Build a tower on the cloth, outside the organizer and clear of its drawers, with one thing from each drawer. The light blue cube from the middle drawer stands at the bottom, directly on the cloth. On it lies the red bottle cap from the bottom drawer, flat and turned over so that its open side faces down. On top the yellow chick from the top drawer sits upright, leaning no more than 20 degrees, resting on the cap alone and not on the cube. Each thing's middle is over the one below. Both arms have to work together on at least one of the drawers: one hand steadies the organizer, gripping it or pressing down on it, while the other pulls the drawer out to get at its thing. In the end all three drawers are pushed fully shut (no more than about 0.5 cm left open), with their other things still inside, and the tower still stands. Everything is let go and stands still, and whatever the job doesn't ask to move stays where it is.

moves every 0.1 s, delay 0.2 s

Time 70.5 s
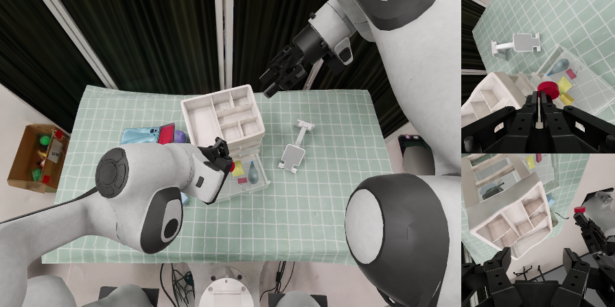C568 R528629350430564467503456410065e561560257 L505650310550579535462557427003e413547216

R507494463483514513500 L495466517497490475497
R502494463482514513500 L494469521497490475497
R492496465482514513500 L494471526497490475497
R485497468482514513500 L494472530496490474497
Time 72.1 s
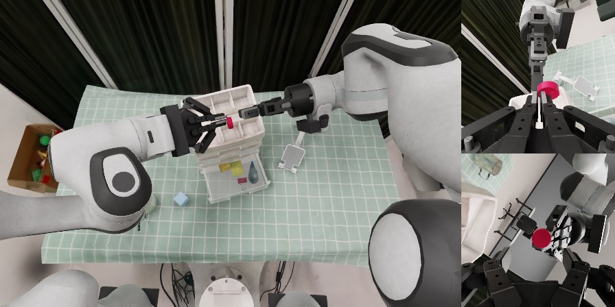C568 R511628331403508478505416446065e563555248 L502628328579542546522550416003e374573241

R489503494500503497500 L499500503
R489503494500503497500
R490503494500503497500
R490503494500503497500
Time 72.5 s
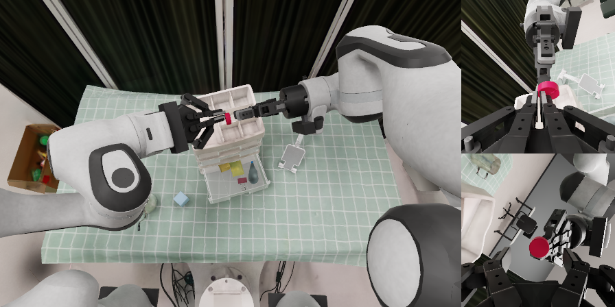C568 R508628330403508478505415447065e562554248 L501628330578541547522553418003e374573241

R492503494500503497500
R495503494500502497500
R497502495500502497500
R499502496501503497500
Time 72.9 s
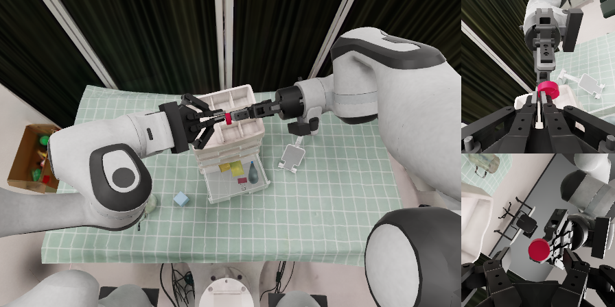C568 R506628330403507479505415447065e561554247 L501628330578541547522552418003e374573242

R499502496501503497500
R499502496501503497500
R499501495500502497500
R499500496
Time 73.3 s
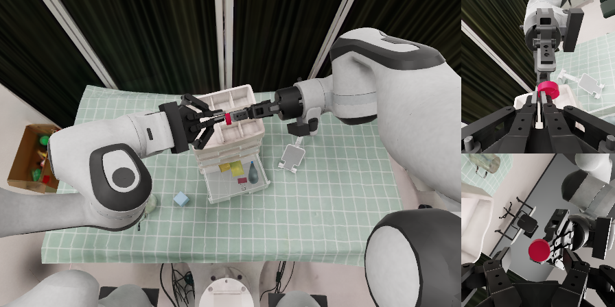C568 R506629329403508479504415447065e561554247 L501628330578541547522552418003e374573242

R499500498
hold
hold
R500501501
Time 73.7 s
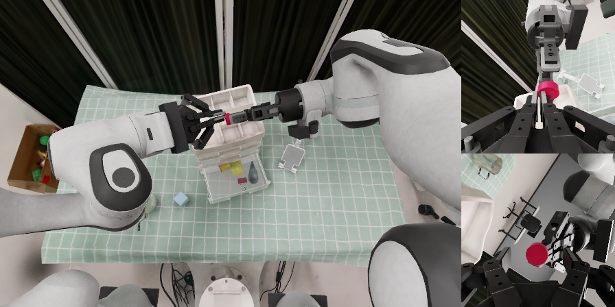C568 R505628328402511481501416446065e560552244 L501628330578541547522552418003e374573242

hold
hold
hold
hold
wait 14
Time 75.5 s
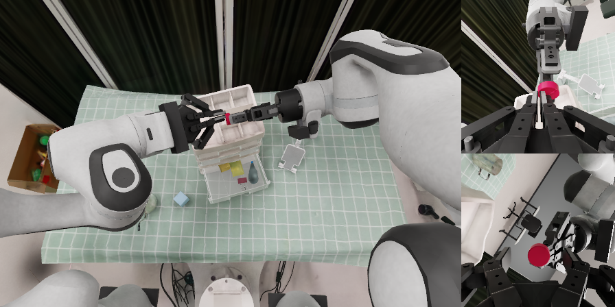C568 R505629328402511481501415447065e560552244 L501628330578541547522552418003e374573242

hold
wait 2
R500500499500500500460
R500500499500500500460
R500500499500500500460
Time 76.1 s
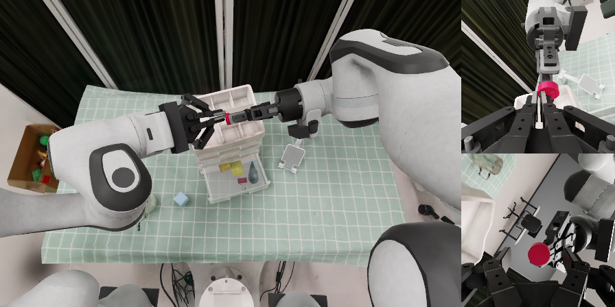C568 R505629329402511481501415447063e560553244 L501628330578541547522552418003e374573242

R500500499500500500460
R501500500500500500469
R501501500500500500474
R501501500500500500474 L500499500500500500514
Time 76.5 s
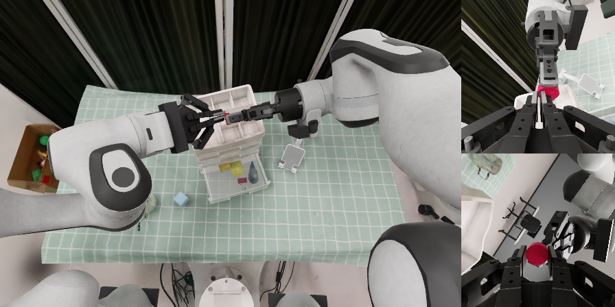C568 R505628328402510481502415447026e560553244 L501628330578541547523552418003e374573242

R501501500500500500474 L500499500500500500512
R503501501 L495500499500500500512
R505501501 L490501498
R507500495501500497490 L477503495500502502500
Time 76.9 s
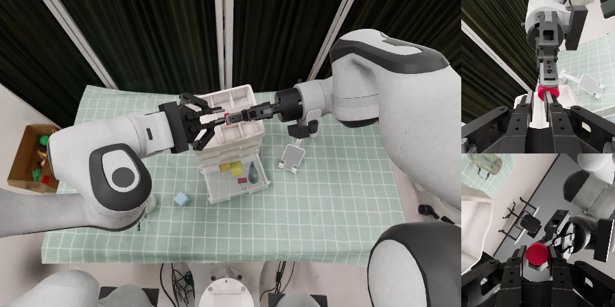C568 R505628328402510481502415447026e560553244 L501628330578541547522552418015e374573241

R510500489502500494490 L465505492501504505500
R508501474503499488490 L457506489501508510500
R506502460505499482490 L452509487501510515500
R503500459505500482490 L461513489501509516500
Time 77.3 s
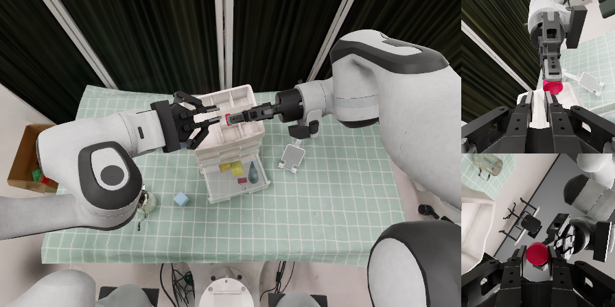C568 R506629328403512480501415447026e560552243 L496626330579541546520553418015e373572234

R497499452506501480490 L463520490501509520500
R493502447506501478490 L467524491500510522500
R492504449505501479490 L471524492500510521500
R488509448506501478490 L467523494499510522500
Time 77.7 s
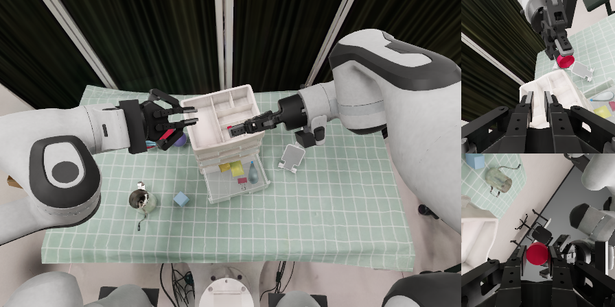C568 R507630319406526479490418444026e558548233 L484623327579547540507558419015e374567214

R485514450506501476490 L463522495500510523500e537476473
R486515456506501478490 L466520497499509521500
R481519461506501478490 L463521497499510522500
R477523467506501477490 L462523497499511522500
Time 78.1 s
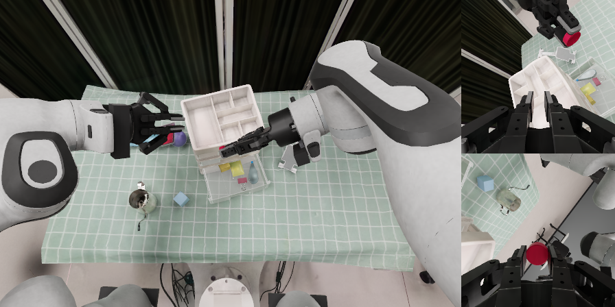C568 R502632307413545480475424440026e554545216 L476625324575558533488560421015e380563203

R479524473506501479490 L465522497499510521500
R476526478506501478490 L463522497499510521500
R475528483507501478490 L461522496499510522500
R478526487506501479490 L462522496499510521500
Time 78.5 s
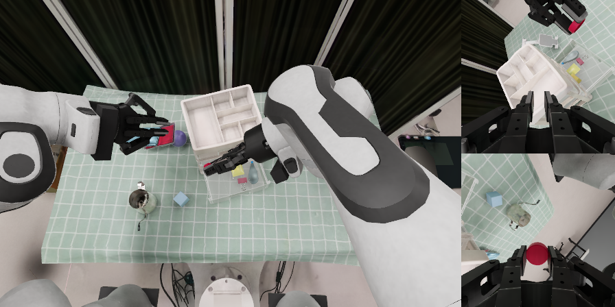C568 R493638299423561482461433437026e550545204 L467627322568568527470559425015e385561197

R477527490506500478490 L460522496499510521500
R476528493507500478490 L458523496499510522500
R479525496507501480490 L461522496499509521500
R477528498506500479490 L459522495499510522500
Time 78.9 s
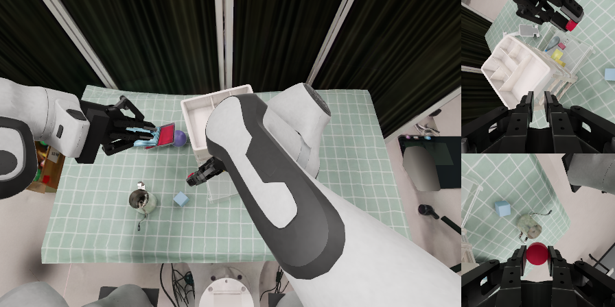C568 R483646296437576484450444434026e547546201 L459629320559577523453556432015e388560193

R475532501506500479490 L457522495499510523500
R476530505505500481490 L459521495498509521500
R474534507505500481490 L458521495498509522500
R474537508505500481490 L456521495498510522500
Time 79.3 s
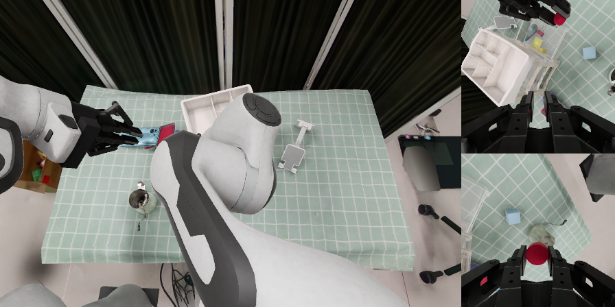C568 R475653294454588489440460431026e544546202 L450632318548585520438550440015e391559191

R477534508504500483490 L458521495498509521500
R480538508504500483490 L456520495498509522500
R484542510504500482490 L454520494498510523500
R488539511504500485490 L457519494498509521500
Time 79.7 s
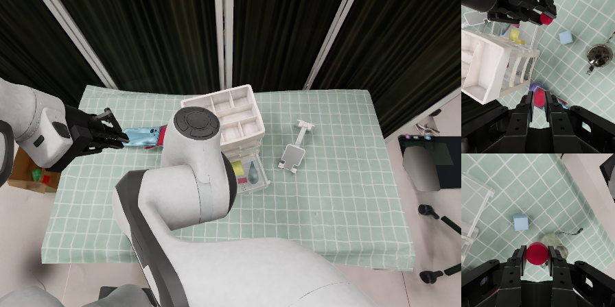C568 R467663294473596494433477429026e541546211 L441634316536591518424540448015e393559189

R489543509503500488490 L457519494498509521500
R493545508502500490490 L456519493498509521500
R496545507502500490490 L457519493498509521500
R496544505501500494490 L459519492498508520500
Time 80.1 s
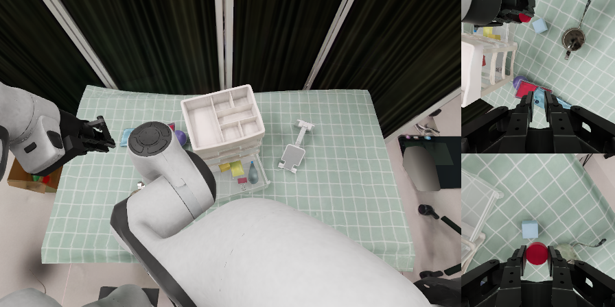C568 R465675295492600498431493428026e540548227 L432637314523596517414528458015e395559187

R496540504501500497490 L462519492498507519500
R498534505 L465519491498506517500
R499527505501499499490 L469518491498505515500
R499517505 L475516492497503512500
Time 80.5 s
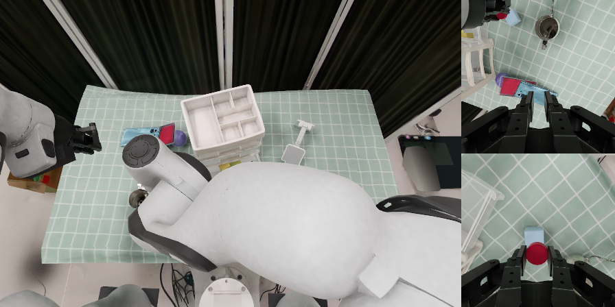C568 R465687295499600499430498428026e540553241 L423638313510598518407516467015e397558185

R499513504 L479515493497502510500
R498511504 L481513493498502509500
R499511504 L481513493498501509500
R499511504e491504503 L481513493498501509500
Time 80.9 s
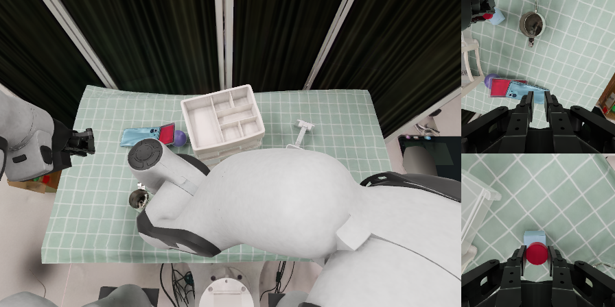C568 R465693296500600498431498428026e539555247 L419640313504598518404509472015e398558184

R499511504e490504503 L482512493498501508500
R498511503 L484512494498500507500
R497510502 L486511494498500506500
R497507502 L487510495498499506500
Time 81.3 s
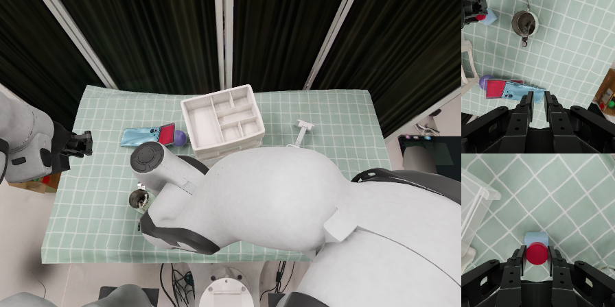C568 R465697296500600498431499428026e537556248 L417640312501598518404506474015e399558184

R498504504 L488510495498499505500
R499502504 L488510495498499505500
R499501505 L490509495498498504500
R499501504 L493507497498498503500
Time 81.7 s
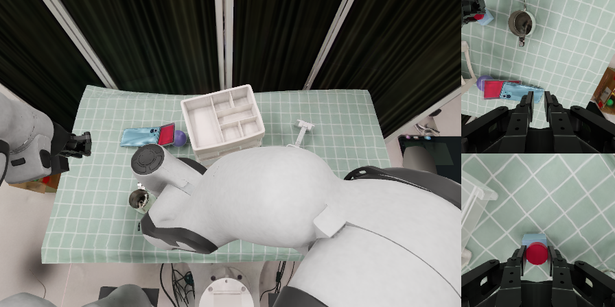C568 R465698296500600498431499428026e536557249 L416641312499598518403504475015e399558184

R499501504 L497504499
R499501503 L499502501
R499501502
L500500502
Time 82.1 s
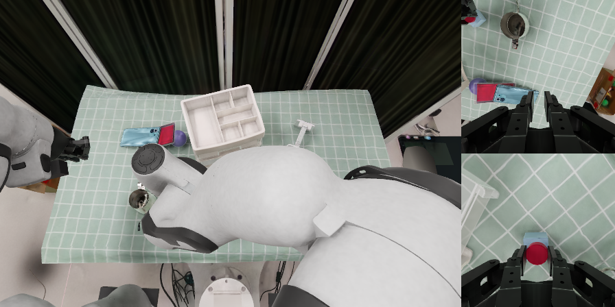C568 R465698296500600499431499428026e536557249 L414643310497598517403501475015e400558183

L500499502
L500498502
L500497502
L500497502
